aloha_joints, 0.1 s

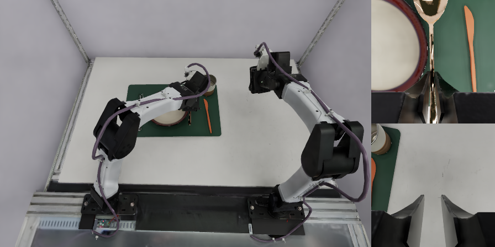R joints 6 96 76 -24 -5 -5, 448 -247 167, 71 16 -69, 23 -97 0, 28. L joints -42 119 93 -32 -21 -34, 399 11 85, 60 -5 -80, -4 -100 3, 5. Camera -117 17 853, 49 1 -87, 2 -100 -1
[-0.739, 2.075, 1.625, -0.557, -0.373, -0.587, 0.06, 0.106, 1.682, 1.334, -0.417, -0.092, -0.093, 0.33]

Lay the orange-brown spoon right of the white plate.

[-0.787, 2.191, 1.758, -0.677, -0.453, -0.716, 0.00, 0.106, 1.682, 1.334, -0.417, -0.092, -0.093, 0.33]
